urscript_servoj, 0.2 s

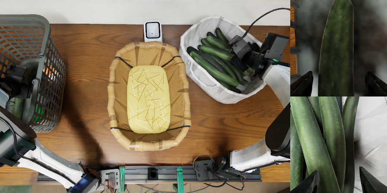R joints -22 102 67 -11 -13 -61, 457 -390 144, 71 -4 -70, 49 -68 54, 42. L joints 41 125 86 -19 14 52, 420 563 57, 55 16 -82, -18 -94 -30, 59. Camera 67 56 789, 33 -4 -94, -9 -100 2
servoj([-0.3911, 1.7866, 1.1715, -0.1918, -0.2347, -1.0726]) # right
rq_move(143) # right
servoj([0.7112, 2.1824, 1.4975, -0.3313, 0.2508, 0.9109]) # left
rq_move(100) # left

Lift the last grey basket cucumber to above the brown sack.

servoj([-0.3976, 1.7360, 1.2738, -0.3088, -0.2468, -1.0818]) # right
rq_move(144) # right
servoj([0.6913, 2.2030, 1.5355, -0.3207, 0.2366, 0.8904]) # left
